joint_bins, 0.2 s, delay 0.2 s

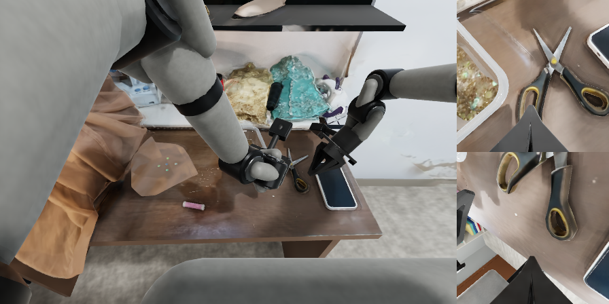R joints -73 35 -87 -58 99 71 -38, 429 -163 73, -28 61 -74, 3 -77 -64, 0. L joints -99 -2 -130 -93 133 -27 19, 458 -65 70, 61 -37 -70, -53 -85 -1, 0. Torso joints 579. Base. Camera 62 58 527, 69 -1 -72, 0 -100 1

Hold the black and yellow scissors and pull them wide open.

125 136 129 120 97 132 100 199 125 156 132 108 98 134 129 198 128 128 128 128
